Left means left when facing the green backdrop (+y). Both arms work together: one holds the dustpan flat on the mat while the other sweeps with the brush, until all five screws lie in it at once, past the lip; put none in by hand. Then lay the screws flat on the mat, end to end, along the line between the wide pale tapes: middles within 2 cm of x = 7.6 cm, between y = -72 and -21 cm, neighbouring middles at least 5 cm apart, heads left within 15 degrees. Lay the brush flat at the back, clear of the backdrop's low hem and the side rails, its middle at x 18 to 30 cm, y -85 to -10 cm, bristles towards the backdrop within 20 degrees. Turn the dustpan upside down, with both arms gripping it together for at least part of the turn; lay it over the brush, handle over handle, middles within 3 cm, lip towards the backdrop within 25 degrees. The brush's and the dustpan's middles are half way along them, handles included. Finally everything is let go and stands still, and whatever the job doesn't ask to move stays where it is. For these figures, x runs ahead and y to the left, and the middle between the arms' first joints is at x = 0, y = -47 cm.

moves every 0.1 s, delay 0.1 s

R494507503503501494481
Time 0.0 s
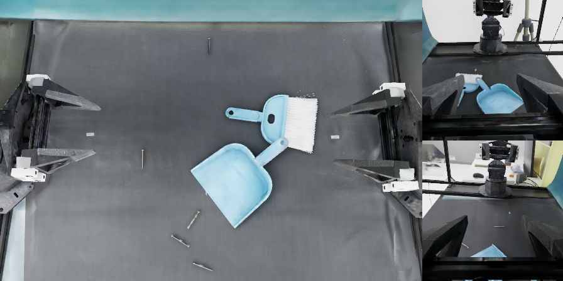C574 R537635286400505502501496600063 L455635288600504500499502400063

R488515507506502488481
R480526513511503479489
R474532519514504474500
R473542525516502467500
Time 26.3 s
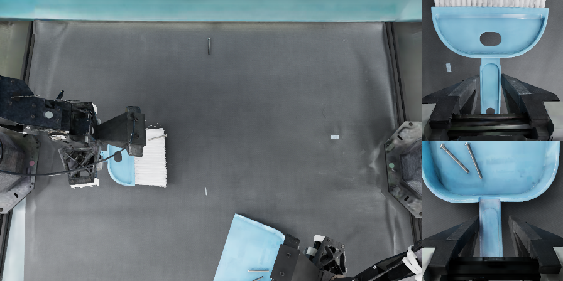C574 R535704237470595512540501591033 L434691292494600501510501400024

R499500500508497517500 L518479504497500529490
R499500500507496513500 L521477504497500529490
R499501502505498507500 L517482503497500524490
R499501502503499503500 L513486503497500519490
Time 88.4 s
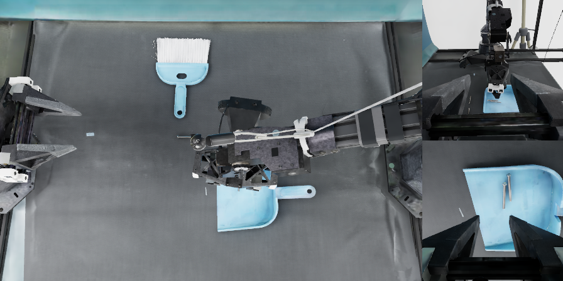C574 R506695281501600499598499481034 L448635288600496499499500400048

R508513497
R505508500
R504508500
R505507500
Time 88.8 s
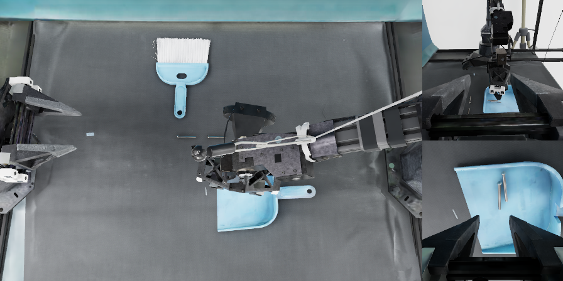C574 R507698280501600499598499479034 L448635288600496499499500400048

R504507500
R503506499
R502504499
R501503499
R501502499
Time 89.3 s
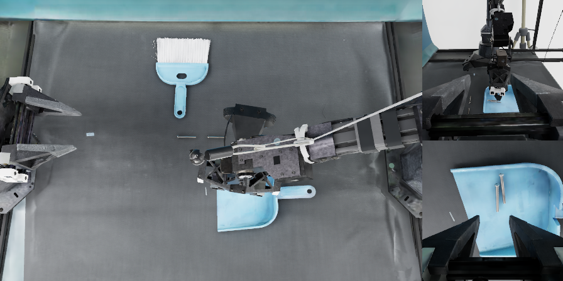C574 R508699280502600500598498479034 L448635288600496499499500400048

hold
hold
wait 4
R503505497500499500477
R505510496500499500477
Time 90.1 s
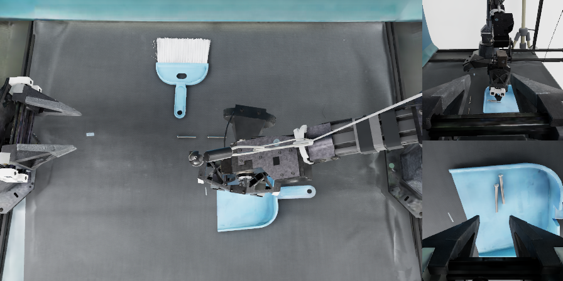C574 R508700279503600500598497480025 L448635288600496499499500400048

R504510495500499500486
R501509497
R500510499
R500510500
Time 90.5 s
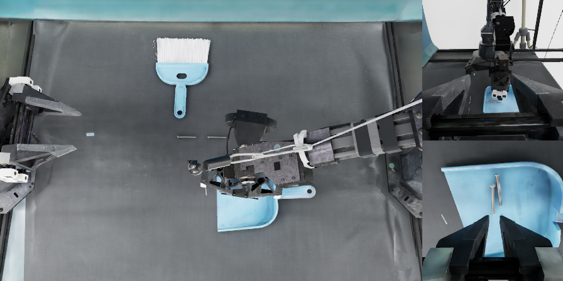C574 R509703278503600500598497480011 L448635288600496499499500400048

R499509500
R499506499
R500506499
R499507499
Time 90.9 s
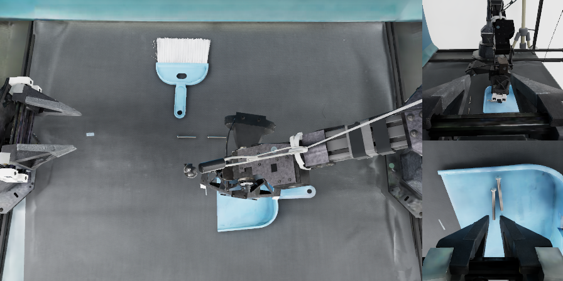C574 R509706278503600500598497480011 L448635288600496499499500400048

R499506500
R500504500
hold
hold
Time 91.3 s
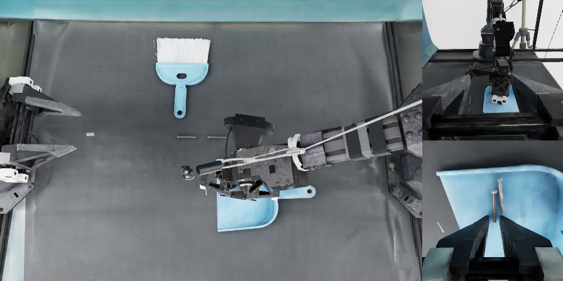C574 R508707278503600500598497480011 L448635288600496499499500400048

hold
R500501500500500500489
R501502500500500500489
hold
hold
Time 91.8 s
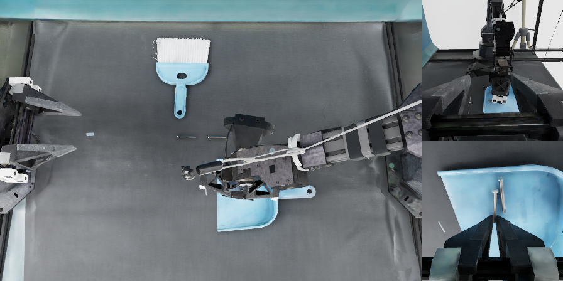C574 R508707278502600500598498480002 L448635288600496499499500400048

hold
R501501500
R501489500500499499499
R502477500499498499499
R504467504499483500499
R503457509499469503499
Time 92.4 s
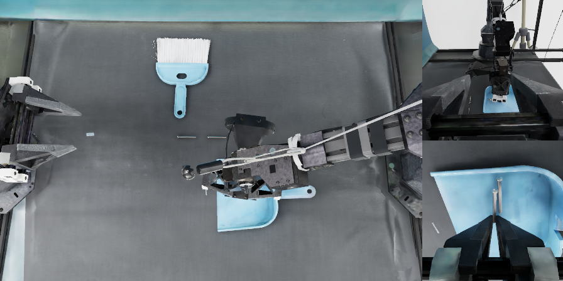C574 R511705278506600500599494488002 L448635288600496499499500400048

R510464520499460504499
R519476531499457503499
R525486537500456502499
R527490536500456502499
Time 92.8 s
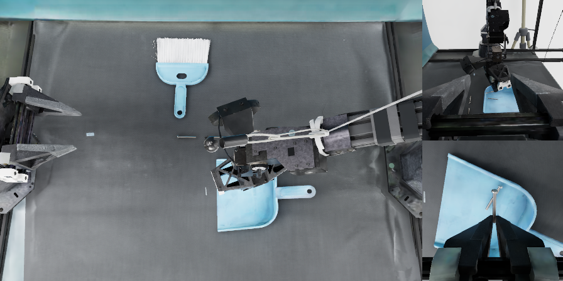C574 R518698286506600500590495544002 L448635288600496499499500400048

R527491535499455503499
R527492535499455503499
R527493536500455503499
R527494535500456503499
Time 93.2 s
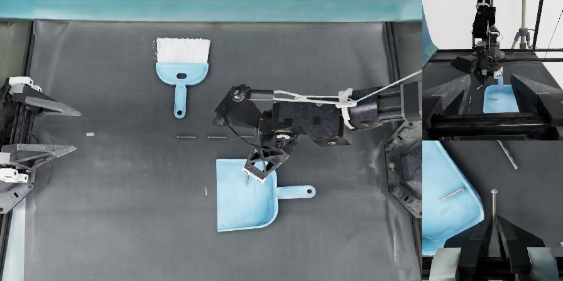C574 R528697298505600501549497587002 L448635288600496499499500400048

R524501530500460502499
R520508526500465502499
R511516516500479502499
R505521510500492502499
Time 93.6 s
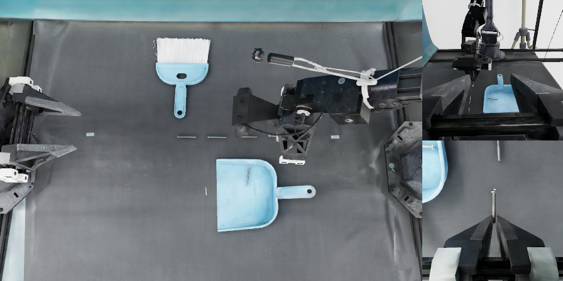C574 R536700307503600501506498600002 L448635288600496499499500400048

R501520505
R499515503
R500510502
R500507502
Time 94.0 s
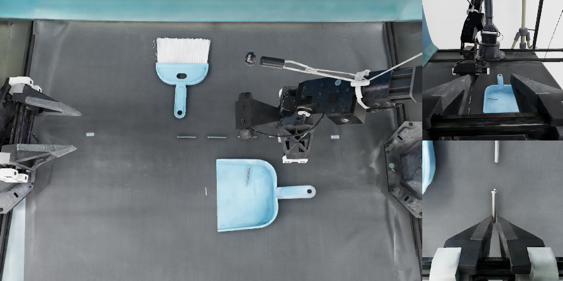C574 R536706308502600502504498600002 L448635288600496499499500400048

R500504502
R500502502
hold
hold
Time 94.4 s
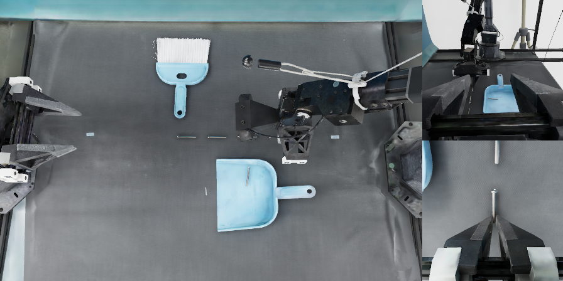C574 R536707308502600502504498600002 L448635288600496499499500400048

R499500502
hold
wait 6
R499499500500501500514
R499499500500501500513
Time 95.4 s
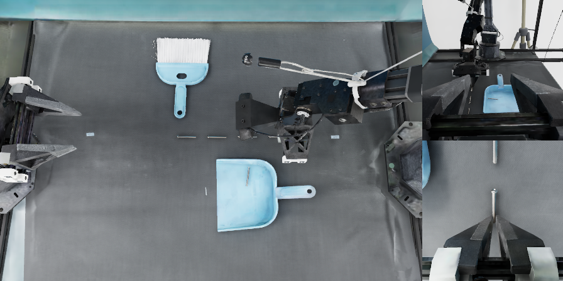C574 R536707309502600501504499600004 L448635288600496499499500400048

R499499500500500500510
hold
hold
hold
R499488500500503501520
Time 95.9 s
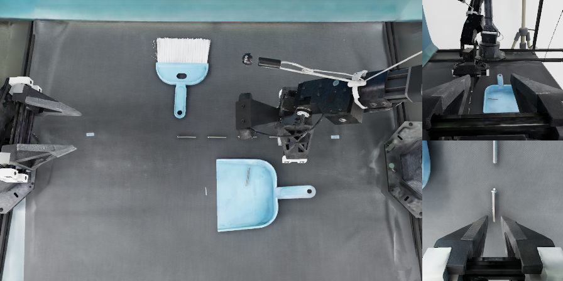C574 R536707309502600501504499600014 L448635288600496499499500400048

R499476500500505501520
R493468497501518501512
R488467494501530501500
R478475487501538502500
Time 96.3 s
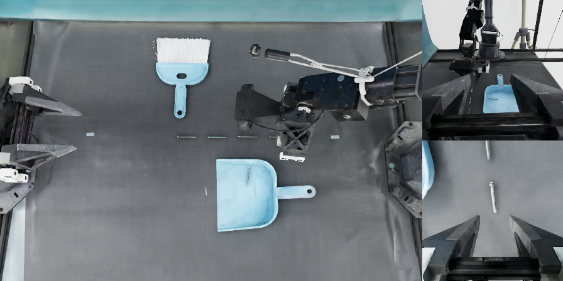C574 R535700308504600501527498596034 L448635288600496499499500400048

R472482480501539502500
R468489477501540501500
R467495476500541500500
R467497477500541500500
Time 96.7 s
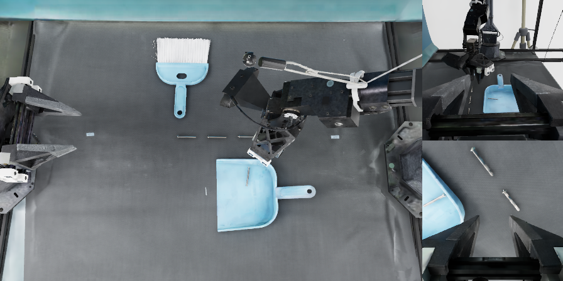C574 R525695301503600500573498568034 L448635288600496499499500400048

R467496477500540501500
R467497477501540501500
R468497476501540500500
R473500477501535500500
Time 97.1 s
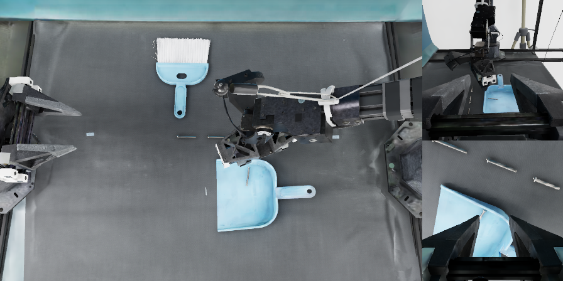C574 R514695293503600499598497519034 L448635288600496499499500400048

R480504478501530500500
R493510484501517501500
R504514488501505501500
R506511494
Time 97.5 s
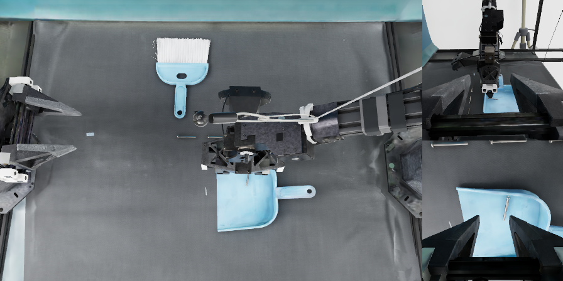C574 R509698287502600499600498492034 L448635288600496499499500400048

R507507497
R505503498
R505502498
R504502498
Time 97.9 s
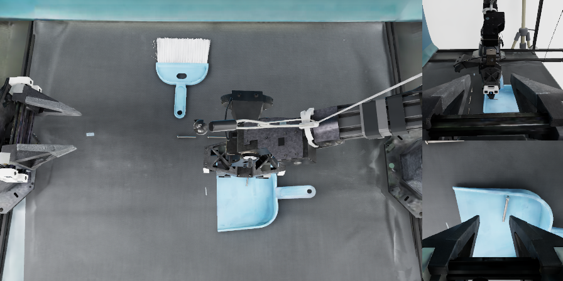C574 R510699287502600499600498492034 L448635288600496499499500400048

R504502498
R503501499
R502500499
hold
hold
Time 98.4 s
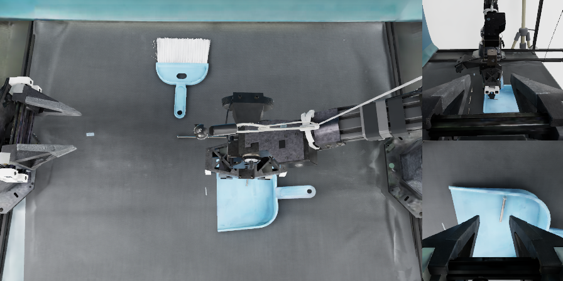C574 R511700286503600500600497493034 L448635288600496499499500400048

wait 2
R506503498500506500480
R511506497500510500480
R510504497500508501488
R504505498500505501500
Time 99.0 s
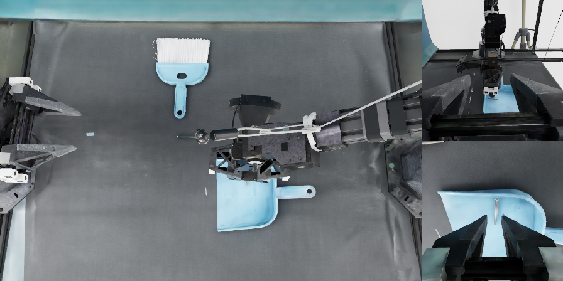C574 R514702285504600500599496484015 L448635288600496499499500400048

R500506499500503501500
R500507499500502501500
R502509499500502500500
R502508499
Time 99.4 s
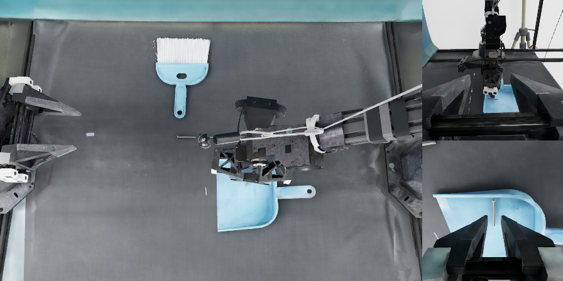C574 R514704285502600500598498481015 L448635288600496499499500400048

R501510499
R501511500
R500512500
R500509500
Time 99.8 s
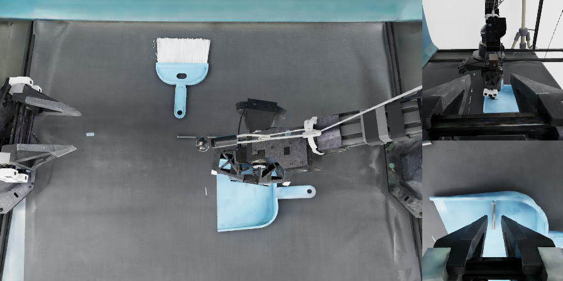C574 R514706285502600500598498481015 L448635288600496499499500400048

R501506500
R501504500
R501504500
R501504500
R501504500
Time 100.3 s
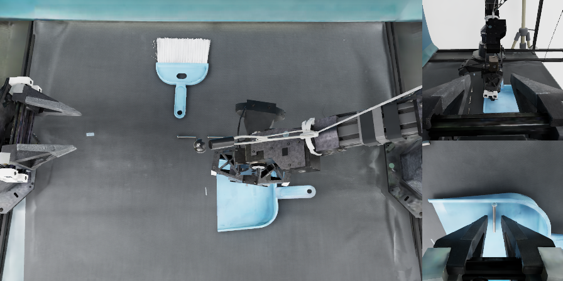C574 R514707285502600500598498481015 L448635288600496499499500400048

hold
hold
hold
R500501500499500500486
R500501500499500500486
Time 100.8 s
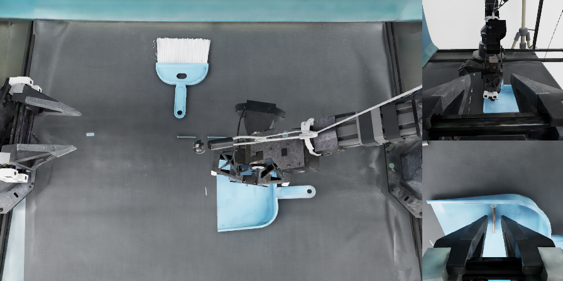C574 R514707285502600500598498480010 L448635288600496499499500400048

R500501500500500500495
hold
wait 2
R501489500
R501476500500498500499
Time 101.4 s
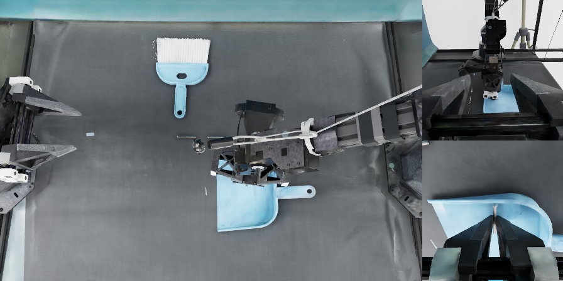C574 R514707285503600500598497480002 L448635288600496499499500400048

R506466504500483500499
R506457508500469503499
R515465516499459504499
R526477524499456503499
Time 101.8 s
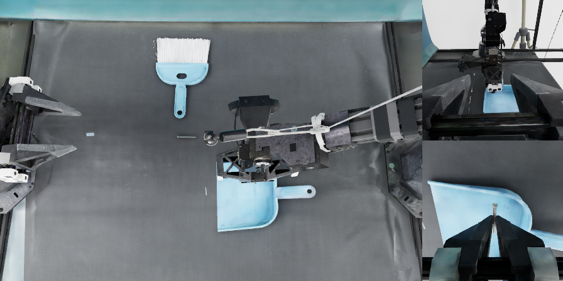C574 R518698286505600500599495515002 L448635288600496499499500400048

R533487528500456502499
R535491528500456502499
R536493527500455503499
R536494528500455503499
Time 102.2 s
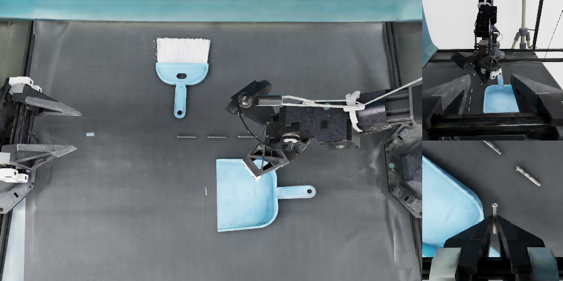C574 R531697296505600501573496568002 L448635288600496499499500400048

R535494528500455503499
R535495527500455502499
R531502523500460502499
R526509520500464502499
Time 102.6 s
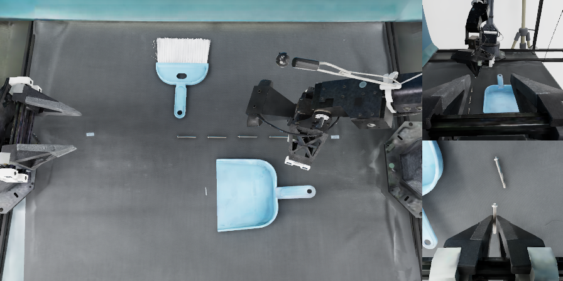C574 R542697304504600501529498596002 L448635288600496499499500400048

R516518513500479502499
R508523507500493502499
R503521503
R501516501
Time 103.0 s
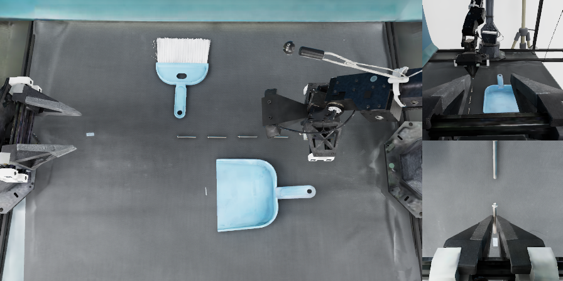C574 R548704308502600501504498600002 L448635288600496499499500400048

R501510501
R501508501
R501505500
R501502501
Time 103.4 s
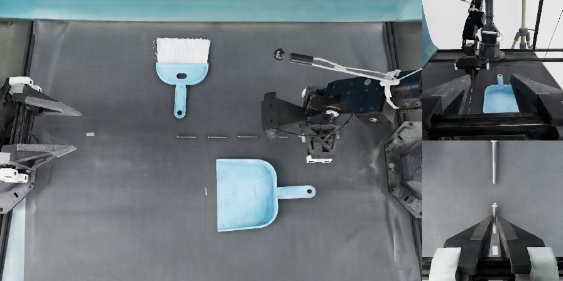C574 R548706308501600501504498600002 L448635288600496499499500400048

hold
hold
R501500500500500500514
R501500500500500500513
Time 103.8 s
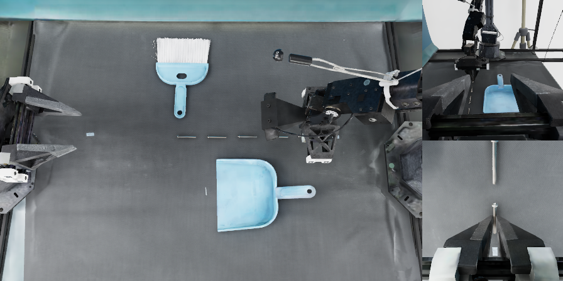C574 R548707308502600501504498600005 L448635288600496499499500400048

R501500501500500500509
hold
hold
hold
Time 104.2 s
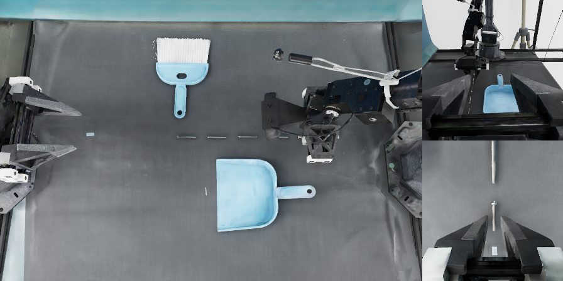C574 R548707309502600501504499600014 L448635288600496499499500400048

R500487500
R500473500
R495457491500499502500
R489448483501499505500
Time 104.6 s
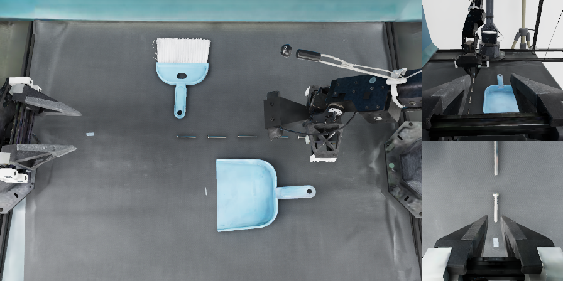C574 R550700308503600501504499600014 L448635288600496499499500400048

R482461461501497508531
R475477443500495510531
R475489438500494509519
R477493442500494509500
